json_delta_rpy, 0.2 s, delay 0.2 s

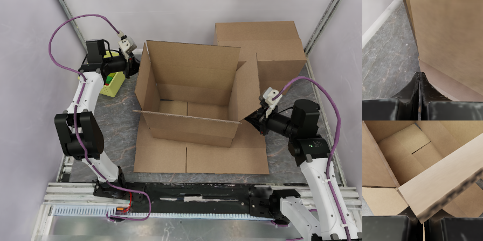R 248 -149 256, 52 80 -31, 84 -54 2, 0. L 442 251 250, 56 -77 -31, -82 -58 -3, 0. Camera -166 -6 977, 46 10 -88, 13 -99 -4

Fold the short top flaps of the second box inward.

{"right": {"position": {"x": 0.2, "y": 5.7, "z": 0.2}, "rotation": {"roll": 0.0, "pitch": 0.1, "yaw": -0.2}}, "left": {"position": {"x": -0.2, "y": -5.5, "z": -0.6}, "rotation": {"roll": -0.1, "pitch": 0.0, "yaw": -0.3}}}
